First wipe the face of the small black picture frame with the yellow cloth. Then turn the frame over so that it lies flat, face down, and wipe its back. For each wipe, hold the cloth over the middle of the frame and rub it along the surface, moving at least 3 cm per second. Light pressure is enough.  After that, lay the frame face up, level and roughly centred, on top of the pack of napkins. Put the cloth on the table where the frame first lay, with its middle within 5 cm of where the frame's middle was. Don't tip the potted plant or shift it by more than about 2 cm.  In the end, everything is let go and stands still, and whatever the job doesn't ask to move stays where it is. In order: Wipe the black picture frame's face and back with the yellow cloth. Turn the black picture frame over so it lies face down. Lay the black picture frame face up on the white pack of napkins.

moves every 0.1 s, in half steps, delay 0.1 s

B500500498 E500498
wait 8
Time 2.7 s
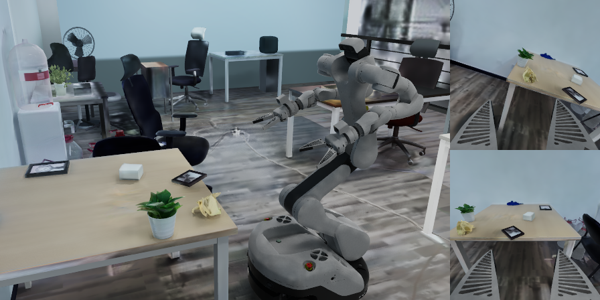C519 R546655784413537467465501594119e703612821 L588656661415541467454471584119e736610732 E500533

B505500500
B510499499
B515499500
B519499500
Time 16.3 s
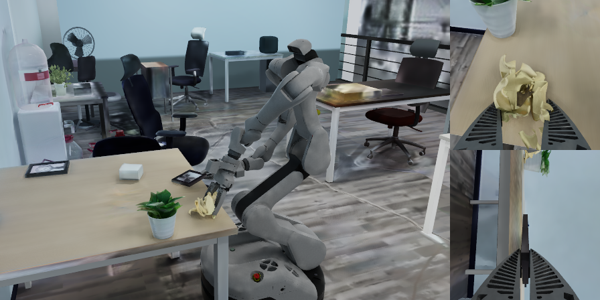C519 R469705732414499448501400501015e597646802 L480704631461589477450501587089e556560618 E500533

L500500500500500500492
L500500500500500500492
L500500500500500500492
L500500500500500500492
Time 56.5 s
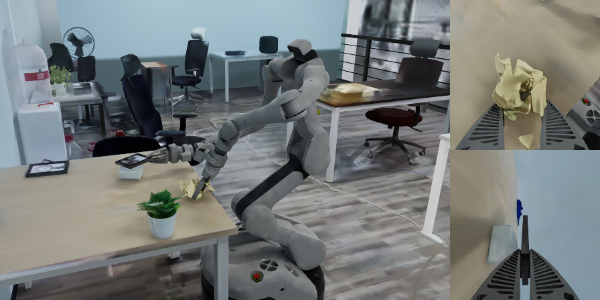C519 R398684738411500454500400501015e551652795 L465704670459590513533501594080e556575617 E500533

R487496495
R489496496500500500490
R488496498
R488498498
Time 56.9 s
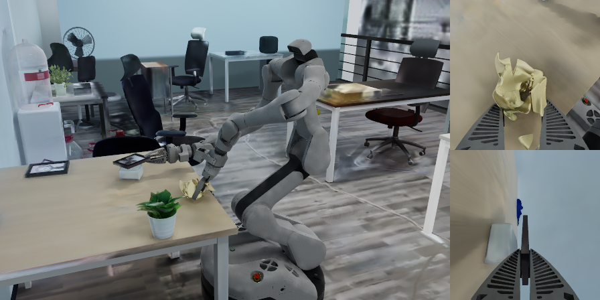C519 R396684738411499454500400500015e548652794 L465704670459590513533501594080e556575617 E500533

R488500498
R493498495
R497494497
R501494496
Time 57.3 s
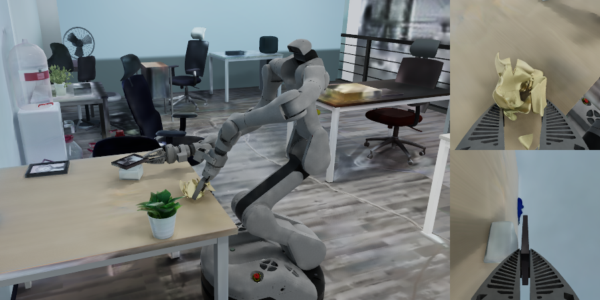C519 R394684738411500454500400500015e546651793 L465704670459590513533501594080e556575617 E500533

R501496496
R501496498
R501496498
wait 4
R498508499
R498516499
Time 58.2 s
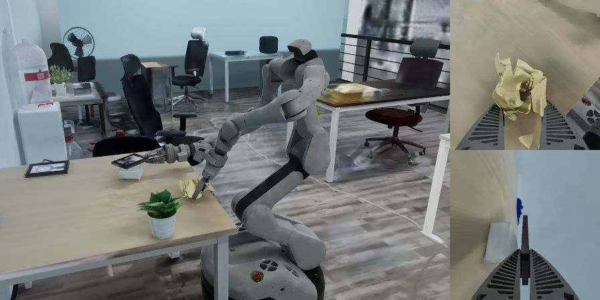C519 R394684738411500454500400501015e546651793 L465704670459590513533501594080e556575617 E500533

R497516501
R498512499
R499512497
R499512497
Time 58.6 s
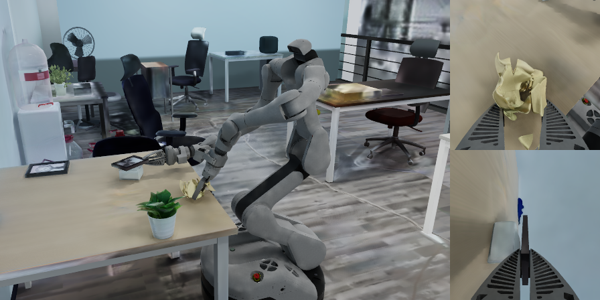C519 R394687738411500454500400501015e545651792 L465704670459590513533501594080e556575617 E500533

R499510497
R501510498
R501510498
R501506498500500500524
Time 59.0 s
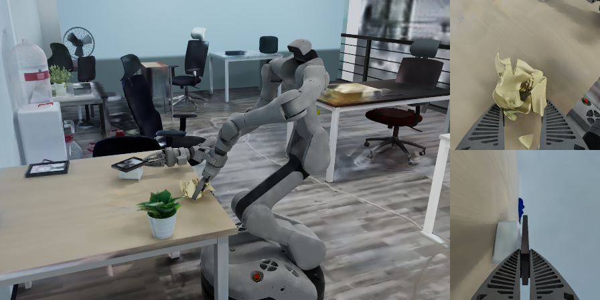C519 R393689738411499454500400501015e544651791 L465704670459590513533501594080e556575617 E500533

R501504498500500500524
R501502498500500500520
R501504498
R501504498
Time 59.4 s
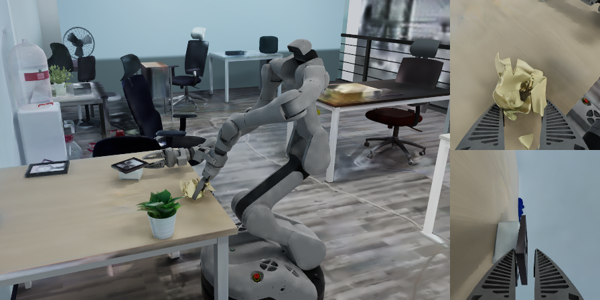C519 R393689738411499454500400502037e543651791 L465704670459590513533501594080e556575617 E500533

hold
hold
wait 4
R514500507
R531500515
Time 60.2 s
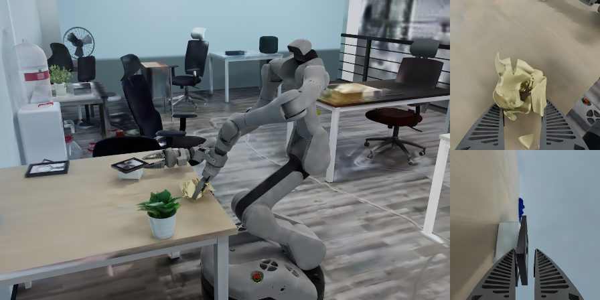C519 R394689738411499454501400501037e544651791 L465704670459590513533501594080e556575617 E500533

R545504539
R551506560
R536510547
R517508553 L501492504
